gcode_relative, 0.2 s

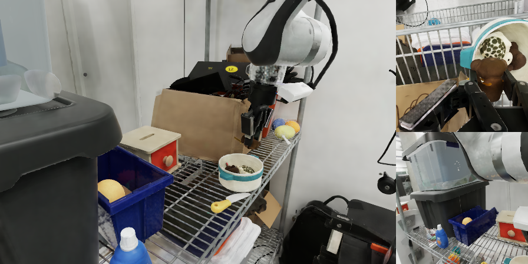R 611 -272 116, 10 2 -99, 5 100 3, 36. Camera 351 325 377, 57 -74 -35, -79 -61 2

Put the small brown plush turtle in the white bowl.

G91 G1 X1.7 Y19.0 Z-8.1 A-0.1 B0.3 C-3.0 S0.3
